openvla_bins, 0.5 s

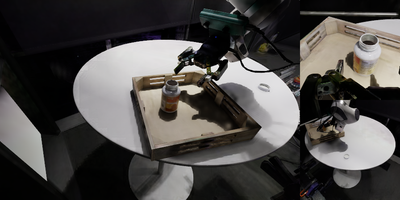R 109 -65 444, -69 71 -10, -61 -51 60, 88. Camera 324, 2 -77 -64

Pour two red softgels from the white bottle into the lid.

126 130 128 128 128 128 255
